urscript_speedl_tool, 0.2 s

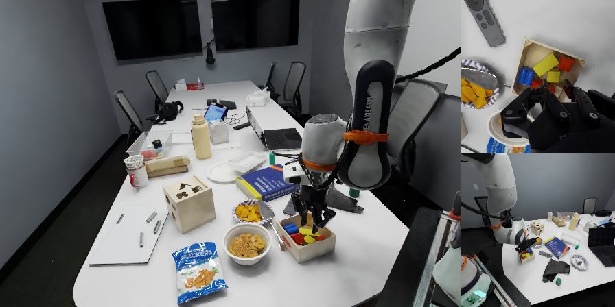R 196 532 579, -3 100 3, 59 4 -80, 38. Camera 618, -4 42 91, 100 9 0

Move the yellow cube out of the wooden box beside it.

speedl(in_tool([-0.001, -0.001, 0.031, -0.05, 0.02, -0.01]), a=5)
rq_move(147)
